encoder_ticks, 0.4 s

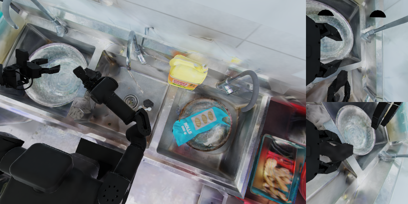R joints -55 -8 60 -89 -71 67 -23, 465 181 44, 31 51 -80, 84 -55 -2, 67. L joints 9 66 28 -119 108 72 40, 450 382 134, 59 -6 -81, -10 -100 1, 81. Camera 318 -288 1087, 12 4 -99, 34 -94 0
1417,1962,2735,1040,1238,2810,1781,67,2147,2794,2366,691,3278,2862,2506,81

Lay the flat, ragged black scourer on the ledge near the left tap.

1356,2024,2828,1180,1316,2730,1910,60,2147,2794,2366,691,3278,2862,2506,80
